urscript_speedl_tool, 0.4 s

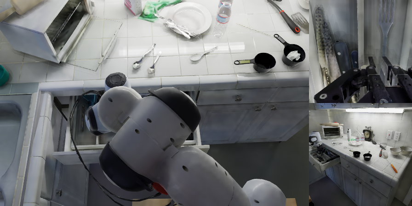R -125 1093 475, 2 100 2, -3 -2 100, 15. Camera 1165, -1 89 46, 100 1 0

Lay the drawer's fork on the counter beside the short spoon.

speedl(in_tool([0.000, 0.000, 0.001, 0.00, 0.00, 0.00]), a=5)
rq_move(209)
